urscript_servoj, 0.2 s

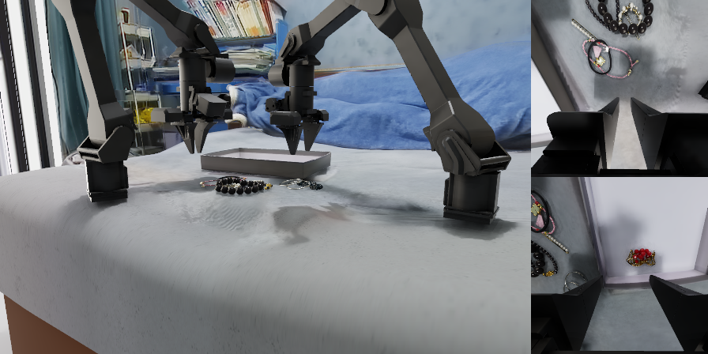R joints -19 124 104 -69 0 -23, 302 -13 68, 3 2 -100, 93 -37 2, 68. L joints 20 79 51 -63 0 90, 188 210 78, 0 1 -100, -88 48 1, 16. Camera -605 -127 172, 96 21 -19, 22 -98 -1
servoj([-0.3311, 2.1573, 1.8146, -1.1961, 0.0057, -0.4100]) # right
rq_move(53) # right
servoj([0.3495, 1.3786, 0.8945, -1.0948, -0.0055, 1.5731]) # left
rq_move(207) # left

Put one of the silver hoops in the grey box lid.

servoj([-0.2359, 1.9925, 1.5926, -1.1661, 0.0021, -0.3510]) # right
rq_move(173) # right
rq_move(203) # left
